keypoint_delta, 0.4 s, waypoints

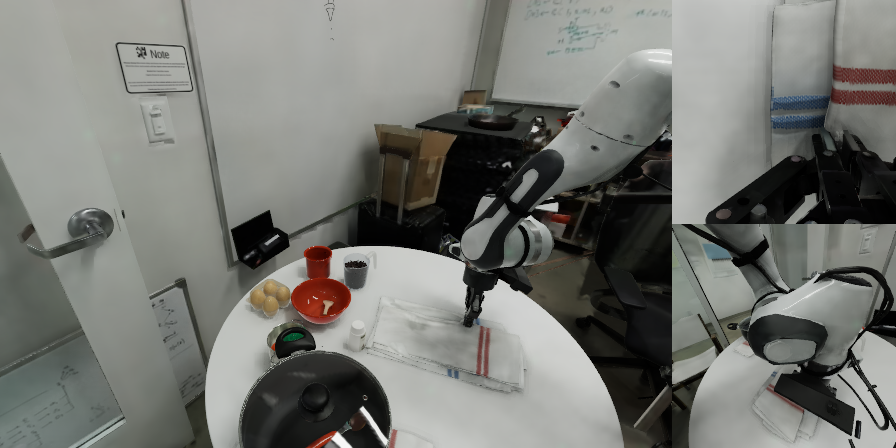R 347 611 632, -6 99 -13, -32 -14 -94, 10. Camera 631, 0 46 89, 100 -1 0

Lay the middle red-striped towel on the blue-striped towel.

R505501517500499490507502507
